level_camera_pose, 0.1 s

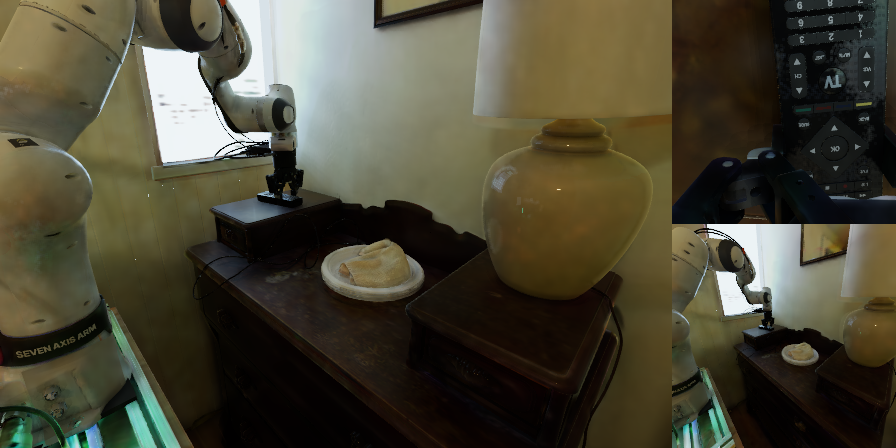R -161 297 1034, 0 100 0, 64 0 77, 57. Camera 432, 0 34 94, 100 1 0
R460574509500600500564500577057

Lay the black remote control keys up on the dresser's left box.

R459575510500600501563499577016
